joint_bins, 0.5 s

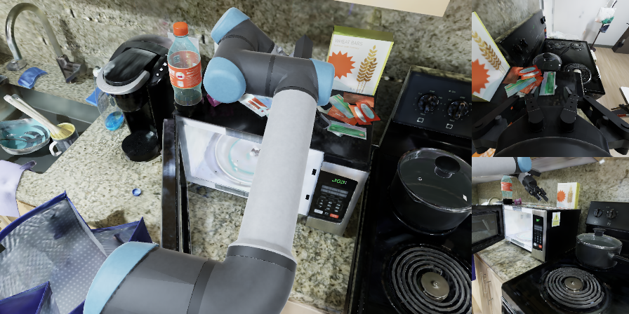R joints -173 -45 30 -79 -140 85, 790 34 341, 12 -76 -64, -99 -17 0, 57. Camera 148 1 859, 63 24 -74, 36 -93 0

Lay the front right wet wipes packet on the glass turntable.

123 128 142 110 128 125 171
